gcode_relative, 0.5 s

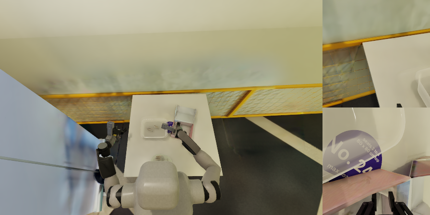R 502 -157 54, 59 -6 -80, 75 -31 58, 21. L 465 324 153, 80 -22 -56, -25 -97 2, 70. Camera 39 -3 1227, 49 -1 -87, -5 -100 -1

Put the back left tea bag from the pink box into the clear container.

T1 G91 G1 X-1.3 Y1.2 Z7.0 A0.1 B0.2 C0.0 S22.0
